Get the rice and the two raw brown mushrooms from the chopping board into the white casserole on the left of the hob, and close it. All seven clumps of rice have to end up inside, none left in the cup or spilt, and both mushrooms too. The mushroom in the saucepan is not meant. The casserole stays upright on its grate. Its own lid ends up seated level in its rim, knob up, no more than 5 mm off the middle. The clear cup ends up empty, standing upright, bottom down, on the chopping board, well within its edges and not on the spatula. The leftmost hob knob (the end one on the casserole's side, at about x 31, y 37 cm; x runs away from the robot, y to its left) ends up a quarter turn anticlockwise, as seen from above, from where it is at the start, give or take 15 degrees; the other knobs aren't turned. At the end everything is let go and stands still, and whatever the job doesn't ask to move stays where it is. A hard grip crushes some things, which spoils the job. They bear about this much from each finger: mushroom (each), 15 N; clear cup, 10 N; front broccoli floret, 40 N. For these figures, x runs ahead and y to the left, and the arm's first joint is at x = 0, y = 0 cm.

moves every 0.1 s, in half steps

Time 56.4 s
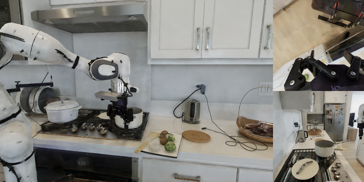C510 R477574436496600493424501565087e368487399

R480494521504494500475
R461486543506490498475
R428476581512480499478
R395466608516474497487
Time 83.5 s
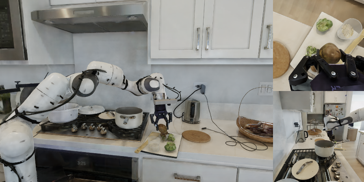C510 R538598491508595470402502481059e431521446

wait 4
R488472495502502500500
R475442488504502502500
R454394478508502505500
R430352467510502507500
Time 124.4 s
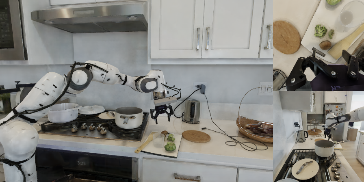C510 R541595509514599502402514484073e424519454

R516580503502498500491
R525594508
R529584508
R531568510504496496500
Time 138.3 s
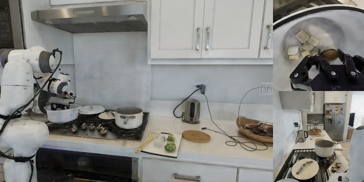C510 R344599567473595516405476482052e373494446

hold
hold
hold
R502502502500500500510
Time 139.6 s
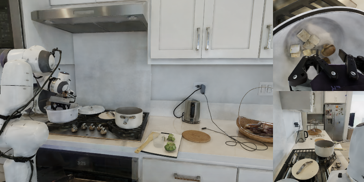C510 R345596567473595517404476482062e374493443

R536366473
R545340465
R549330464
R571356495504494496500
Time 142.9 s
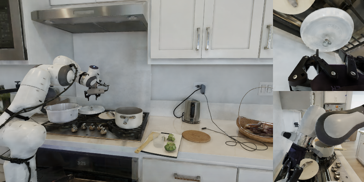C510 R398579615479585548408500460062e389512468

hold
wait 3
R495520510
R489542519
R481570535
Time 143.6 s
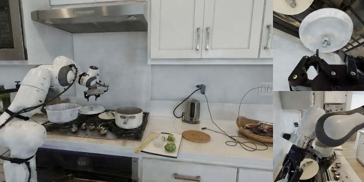C510 R397581615478586546409499459062e388513469

R478592550
R484584555
R490570553
R496550548
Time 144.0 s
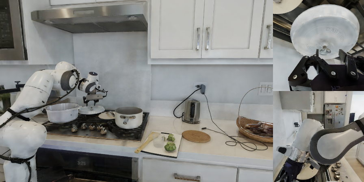C510 R393594620477586545409498458062e388519474

R501534542504504498500
R506518533504504496500
R508508525504504496500
R509504519504504496500
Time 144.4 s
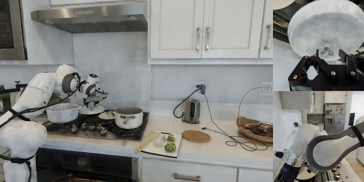C510 R392597622477586545409498458062e388523477

R507502515
R507502513
R507504513
R505504512
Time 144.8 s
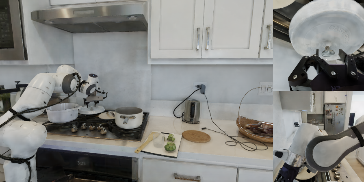C510 R393597623478586546409499459062e388523477

R503504510
R502504506
hold
hold
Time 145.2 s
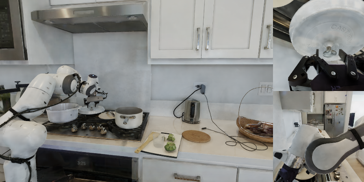C510 R393597624479586547409500460062e388524478

hold
hold
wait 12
R500500496498500502460
R500500496498500502460
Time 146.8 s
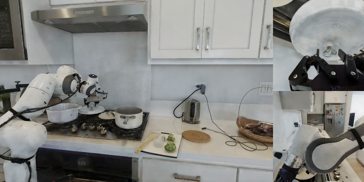C510 R393597625479586547408500460054e388524478

R500500496498500502460
R498500498498500502460
R498500498498500502460
R500500498498500500462
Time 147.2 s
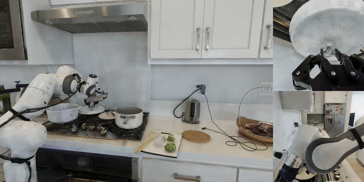C510 R393597625479586547408500460038e388524478

R500500498498500500462
R500474498498500500462
R500446498
R500398498
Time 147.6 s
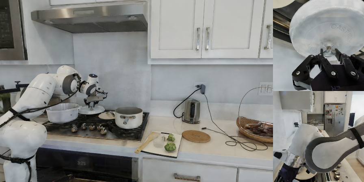C510 R393597624479587545409499459038e388524477

R502350504
R503308510506502500490
R505276514510502499490
R503290514512502499490
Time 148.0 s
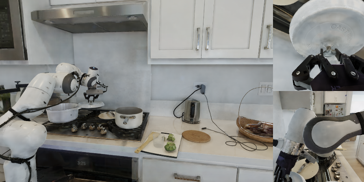C510 R393581623478588542409496459038e388523477

R503318514512502499490
R501370514512500499490
R501412516512500497490
R503438518510502497490
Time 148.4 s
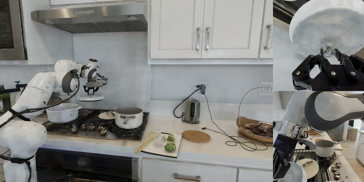C510 R393568622478588542409496459038e388522476

R501448518510502497490
R501446518512502499490
R498440520512502499490
R498442520512500499490
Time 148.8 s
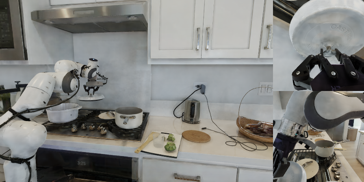C510 R394566623478587543409498459038e388522476

R497456516510500499490
R495478510
R496498504
R498508500
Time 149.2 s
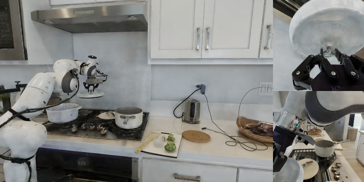C510 R393560625479586546409500459038e388522476

R500510500
R500508500
R500504500
hold
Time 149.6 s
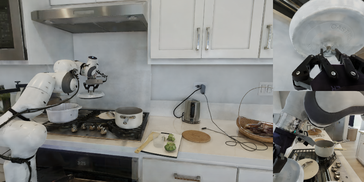C510 R393562625479586546409499460038e388523477

hold
hold
hold
R484500479
R467500457
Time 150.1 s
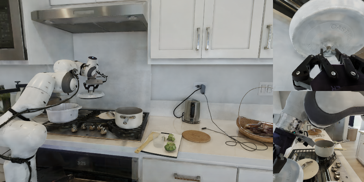C510 R393562625479586547408499460038e387521475

R436500421
R410496385
R393492355
R384494335
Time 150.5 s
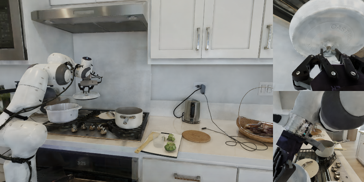C510 R382561617478585549409500460038e383509465

R385500323
R389506319
R393506323
R396502332
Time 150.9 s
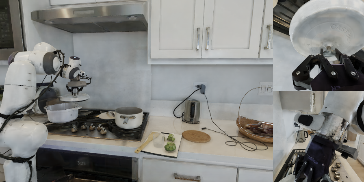C510 R365563595478586546409498459038e377495447

R400502342
R403502350
R430518388
R457534427
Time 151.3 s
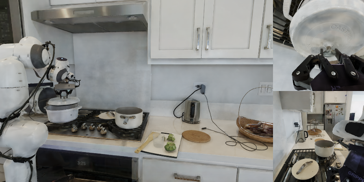C510 R351566576478586545409498459038e374489432

R483526463
R499510488
R500492502
R497476508
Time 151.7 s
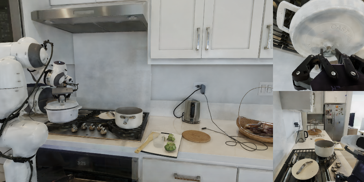C510 R350572572479587545408498460038e373488429

R495472510
R495472508
R494474506
R494480506
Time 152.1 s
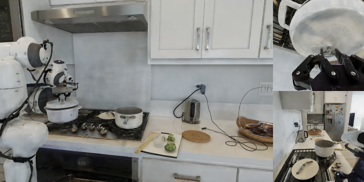C510 R350569573479586547408499460038e373488428

R494488504
R496498502
R498504500
R502508498
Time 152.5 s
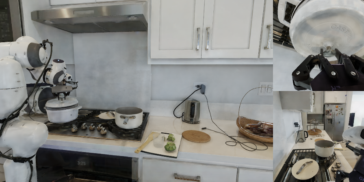C510 R349567573478585548409500459038e373488428

R502508498
R504506500
R502504500
hold
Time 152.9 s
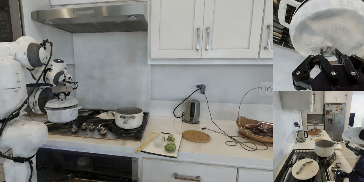C510 R350568573478586547409499459038e373488428

hold
R500510504
R500518504
R500524502
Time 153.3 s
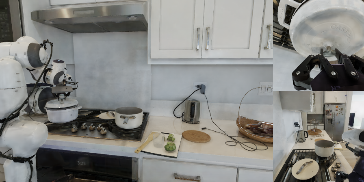C510 R350569573479586546409499459038e373488428

R500528502
R500528502
R502528502
R502520502506502498490
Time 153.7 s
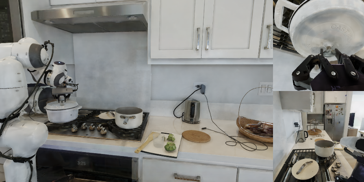C510 R350572573478587545409498459038e373488430

R502514502506500498490
R500514502506500498490
R500514500506500498490
R500514500506500498490
R500514500506500498490
R500514500
R500514500
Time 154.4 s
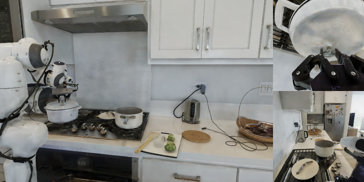C510 R350573573479587545409498460038e373488430

R500514500506500498520
R500514500506500498520
R500514500506500498520
R501524492500500498514
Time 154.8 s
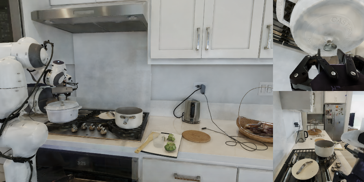C510 R349569575479584549408501460055e373488429

R501540484496500498505
R503544484
R503538488
R500524494
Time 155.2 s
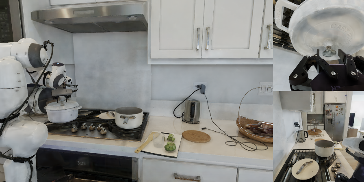C510 R350574573480585548408500460058e373488429

R500510500
hold
R498496504
R498496504
R498496504
R498496504
R500496504
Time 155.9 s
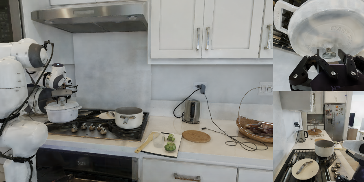C510 R350574573480586548408501460058e373488429

R500498504
hold
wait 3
R505478486
R512454473
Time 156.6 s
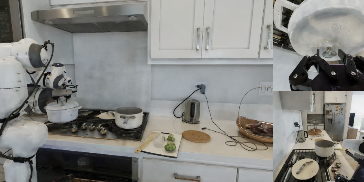C510 R350573573480585548408501460058e373488429

R531424440494504500500
R547402407488510499500
R565418383478522498500
R576444371470530498500
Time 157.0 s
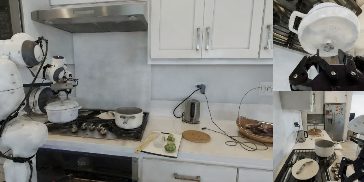C510 R355562565482588544406499465058e373486420

R580480370466536495500
R580506374464538495500
R577518380462540495500
R575518381462540495500
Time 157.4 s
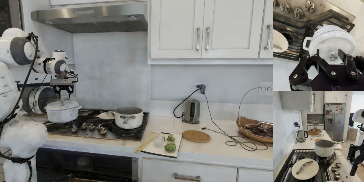C510 R367561549491595530402496483058e372486410

R575516383464540495500
R573514385464540495500
R573526385464540495500
R573540389464540495500
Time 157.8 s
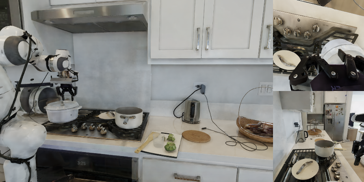C510 R378563535497599514400497503058e371486407

R565582409468534498500
R556618428472530498500
R535646457480520498500
R519660485488512499500
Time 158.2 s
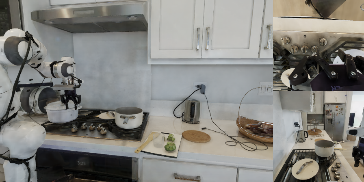C510 R386579527499600501401499516058e372486410

R508640503496506500500
R503614508
R502568504
R500530500
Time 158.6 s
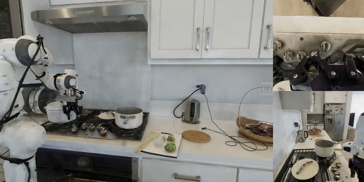C510 R387596528499600499401499517058e374486418

R500506496
R501498492
R501496492
R501496492
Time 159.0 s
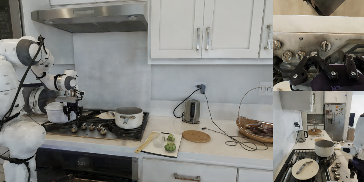C510 R387596529499600499401499517058e374486418

R501496490
R501498490
R501500490
R500500494
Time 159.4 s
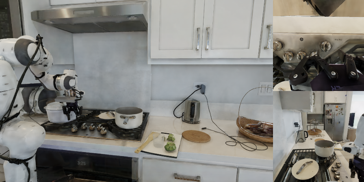C510 R387596528499600500402500518058e374486417

hold
hold
hold
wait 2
R499524508
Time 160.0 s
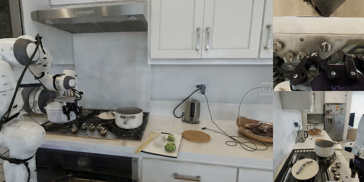C510 R387596527500600500402500518058e373486417

R501548514
R501576518
R500596522
R499588518
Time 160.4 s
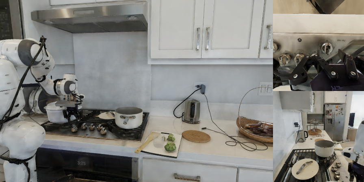C510 R387605529500600501402500518058e375486421

R499574516
R499556512
R499544510
R500528506
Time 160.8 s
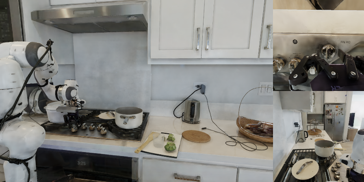C510 R387613530500600500402500518058e377488427

R500518504
R502510504
R502506504
R502506504
R500506504
R500506504
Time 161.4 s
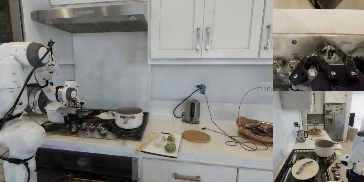C510 R387614530500600500402500518058e377488428

R500504504
R500504504
R502500504
R500498504
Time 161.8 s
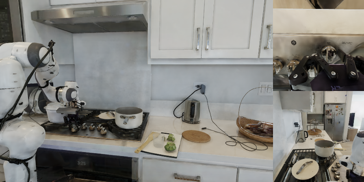C510 R387615530500600500402500518058e377488429

R500498504
R500498504
hold
hold
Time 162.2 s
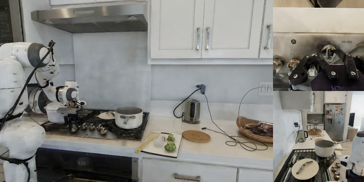C510 R387615531500600500402499518058e377488429

hold
R500500498498500500460
R500500498498500498460
R500500498498500500460
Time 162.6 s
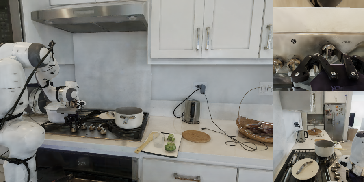C510 R387615531500600500402500518044e378488429

R498498498498500500460
R498498498498500500460
R498498498498500500460
R498498498498500500460
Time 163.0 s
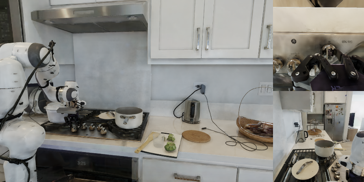C510 R387615531500600500402500518042e378488429

hold
hold
hold
hold
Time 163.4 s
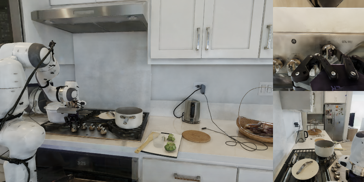C510 R387615531500600499402500518042e378488429

hold
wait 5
R498498498500480500490
R498498498500458500490
R498498496500424500490
